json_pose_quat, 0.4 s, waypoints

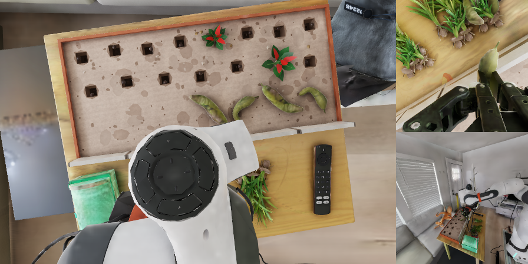R 509 91 162, -13 -5 -99, 42 90 -10, 11. Camera 602 102 777, -6 -5 -100, 0 -100 5
{"arm": {"position": [0.509, 0.091, 0.162], "rotation": [0.056, -0.218, -0.974, 0.038], "gripper": 0.011}}

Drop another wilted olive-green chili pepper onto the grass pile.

{"arm": {"position": [0.433, 0.066, 0.107], "rotation": [0.013, -0.130, -0.991, 0.005], "gripper": 0.000}}
